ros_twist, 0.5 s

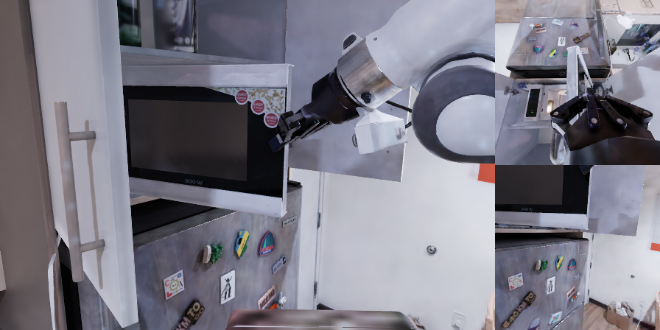R 371 265 158, 81 6 -59, -6 100 2, 0. Camera -20 723 243, 70 -69 -20, -70 -71 0

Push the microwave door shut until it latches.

twist: {linear: {x: 0.054, y: -0.116, z: 0.000}, angular: {x: 0.00, y: -0.01, z: 0.01}}
gripper: {position: 0.000}
